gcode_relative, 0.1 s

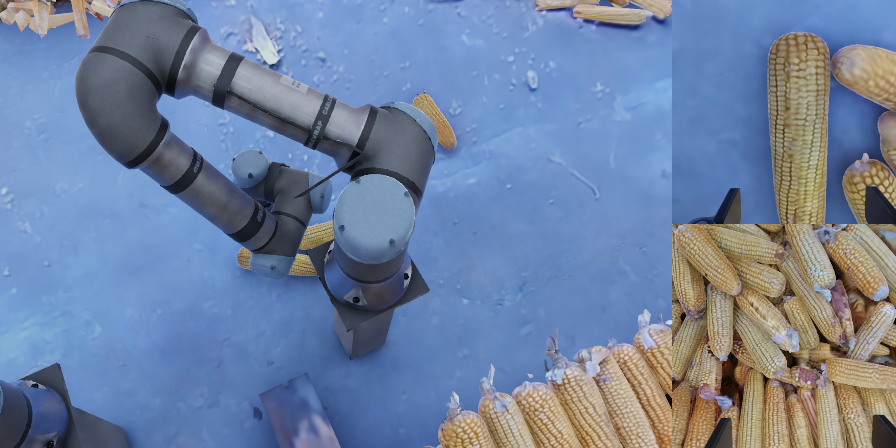R 368 -368 843, 46 -1 -89, 0 -100 1, 87. L -255 214 128, 11 4 -99, -81 58 -7, 79. Camera 327 82 1410, -40 20 -90, 44 90 0

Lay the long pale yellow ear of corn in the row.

T1 G91 G1 X0.0 Y0.0 Z0.0 A0.0 B0.0 C0.0 S87.6
T2 G91 G1 X0.3 Y-0.6 Z-5.8 A-0.3 B0.8 C0.1 S78.8
